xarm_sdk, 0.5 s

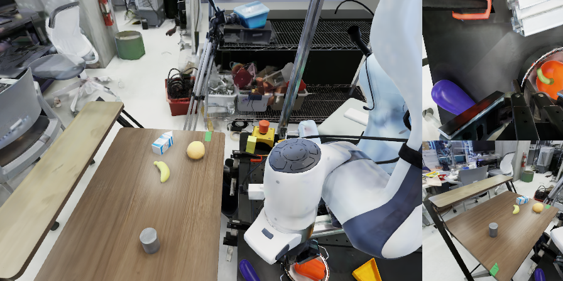R 222 233 43, -16 5 -99, -99 -3 16, 8. Camera 361 471 626, 10 -73 -67, -99 -13 0
arm.set_servo_cartesian([221.5, 232.9, 43.2, 170.9, 2.9, -88.8])
arm.set_gripper_position(80)

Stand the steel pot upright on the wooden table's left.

arm.set_servo_cartesian([225.4, 229.7, 90.5, 170.7, 3.1, -89.6])
arm.set_gripper_position(0)
